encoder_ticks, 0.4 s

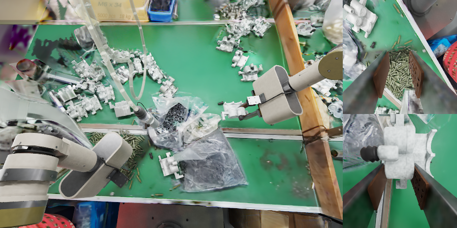R joints -8 56 -73 -77 -75 119, 566 -265 130, -7 33 -94, 99 12 -4, 33. L joints 5 65 -109 -92 87 41, 347 137 170, -12 -6 -99, -81 58 7, 27. Camera 360 -31 672, 34 5 -94, 4 -100 -4
1954,2680,1214,1174,1192,3407,33,2105,2792,804,997,3037,2516,27

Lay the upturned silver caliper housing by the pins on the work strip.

1956,2764,1419,1109,1172,3414,0,2108,2605,836,973,2989,2515,27
